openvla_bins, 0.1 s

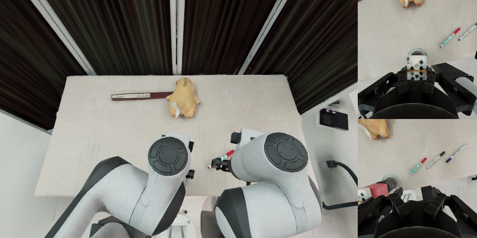R 173 169 612, -1 35 94, 98 20 -7, 85. L -23 178 624, -1 35 94, 97 22 -7, 53. Camera 848, 2 -36 -93

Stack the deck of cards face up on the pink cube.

128 128 128 128 128 128 255 128 129 130 128 128 128 115
